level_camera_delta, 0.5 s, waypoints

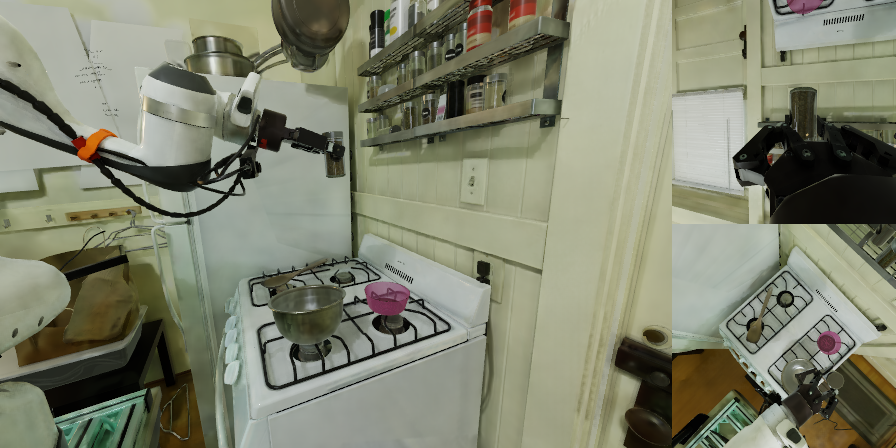R 3 -35 573, 93 30 22, -23 -1 97, 44. Camera 402, -1 21 98, 100 4 0

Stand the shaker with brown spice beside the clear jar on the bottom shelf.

R608447473498489504459
